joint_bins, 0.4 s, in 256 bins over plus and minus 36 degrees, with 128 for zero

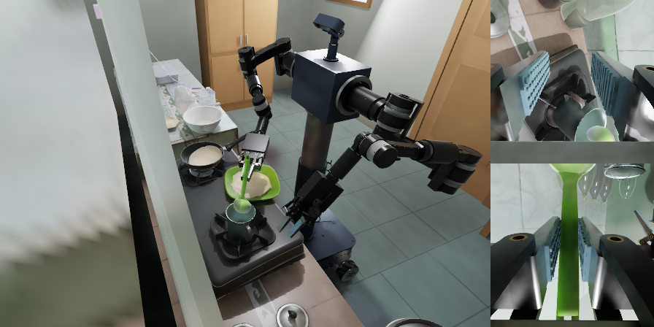R joints -14 103 -62 11 24 -111, 522 291 403, 59 78 -22, -79 61 0, 15. L joints -14 -21 -117 92 -66 97, 489 539 365, 61 -2 -79, 76 -24 60, 39. Camera 835 1037 1057, -31 -74 -59, -92 38 0

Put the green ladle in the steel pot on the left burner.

115 129 133 109 123 135 1 128 128 128 128 128 128 122
